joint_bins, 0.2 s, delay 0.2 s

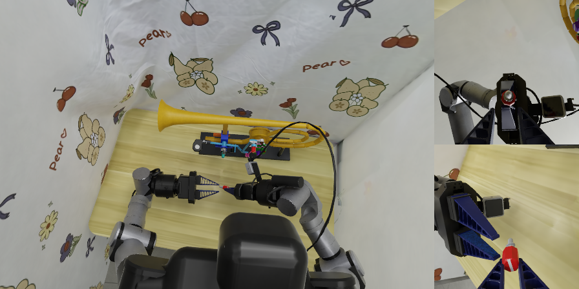R joints -23 -27 22 -117 -58 71 -64, 347 25 177, 27 74 -62, 35 -67 -65, 15. L joints -30 25 -7 -43 120 94 53, 349 66 165, 4 -100 0, 90 4 44, 24. Camera 20 56 1292, 41 2 -91, 7 -100 1

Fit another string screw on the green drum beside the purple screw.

128 128 128 128 128 128 128 0 128 128 128 128 128 128 128 61
